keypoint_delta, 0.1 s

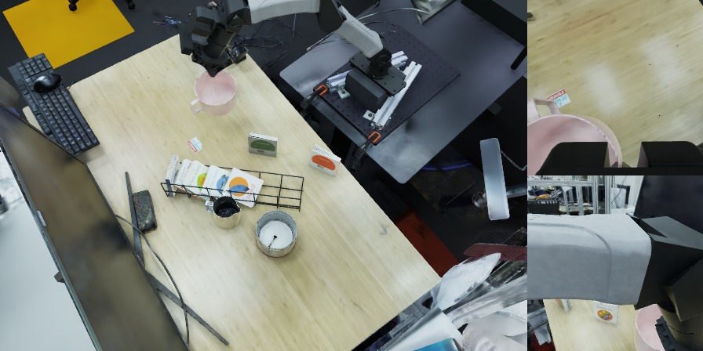R -149 1079 891, -48 87 -7, -16 -1 99, 3. Camera 1245, 0 89 45, 100 0 0

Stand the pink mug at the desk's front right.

R480531514492496505494496497
